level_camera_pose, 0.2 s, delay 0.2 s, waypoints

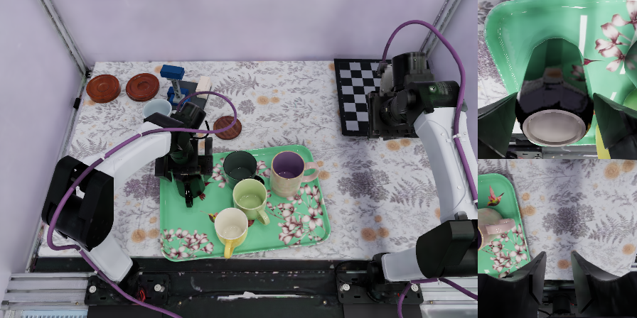R 303 712 483, -1 88 48, 100 1 0, 33. L -161 870 464, -1 97 25, 100 1 1, 88. Camera 948, -2 86 51, 100 3 0
R576678371499588548600501500033 L460717366499597525600501501088

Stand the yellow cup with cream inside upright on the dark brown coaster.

R576678371499588548600501500034 L460701366498597523600502500089
